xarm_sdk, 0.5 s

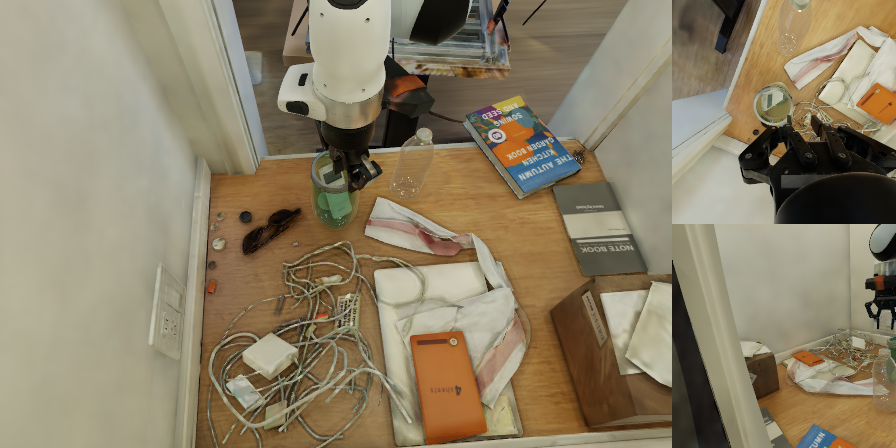R 619 -105 217, 1 1 -100, 77 64 1, 40. Camera 1009 -83 815, -45 -5 -89, -10 100 0
arm.set_servo_cartesian([619.1, -104.5, 217.3, 179.3, -0.1, 129.9])
arm.set_gripper_position(387)

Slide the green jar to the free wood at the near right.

arm.set_servo_cartesian([601.7, -102.6, 216.5, 180.3, 0.1, 130.4])
arm.set_gripper_position(389)
